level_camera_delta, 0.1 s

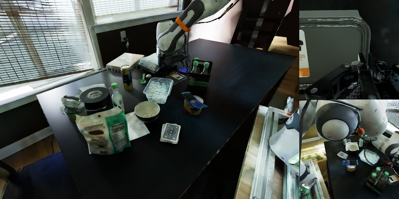R 73 463 843, 0 100 0, -78 0 -62, 12. Camera 480, -2 59 81, 100 4 0

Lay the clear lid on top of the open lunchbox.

R504468486500492500488
